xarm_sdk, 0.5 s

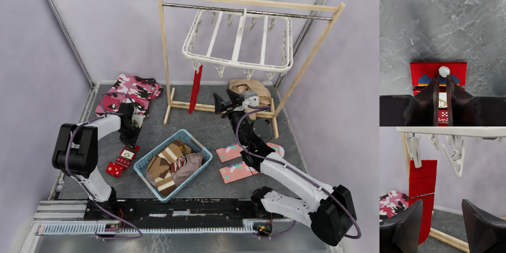R 314 -134 374, 86 33 38, 35 -94 1, 49. L 300 257 23, 23 -10 -97, -35 -94 1, 7. Camera -193 1 891, 57 -2 -82, -1 -100 2
right.set_servo_cartesian([313.6, -133.7, 374.2, 1.2, -67.6, -160.5])
right.set_gripper_position(486)
left.set_servo_cartesian([299.6, 256.6, 22.6, 179.2, -14.8, -20.3])
left.set_gripper_position(73)

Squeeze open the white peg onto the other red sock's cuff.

right.set_servo_cartesian([313.6, -133.6, 373.9, 1.2, -67.7, -160.5])
right.set_gripper_position(498)
left.set_servo_cartesian([288.9, 264.4, 23.6, 179.7, -12.8, -20.3])
left.set_gripper_position(0)
